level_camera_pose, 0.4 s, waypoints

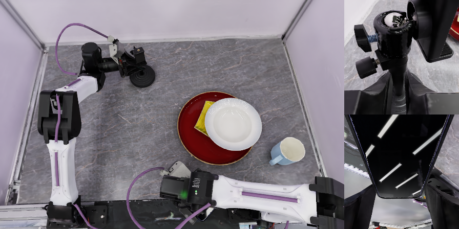R 83 768 15, 1 100 0, 72 -1 69, 76. L -135 761 545, 97 5 23, 23 0 -97, 15. Camera 848, -1 92 39, 100 1 0
R521692254501600500572499569076 L466690386597505523523500403015

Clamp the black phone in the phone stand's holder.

R513683280505590543554462575035 L466690386597505523523500403000
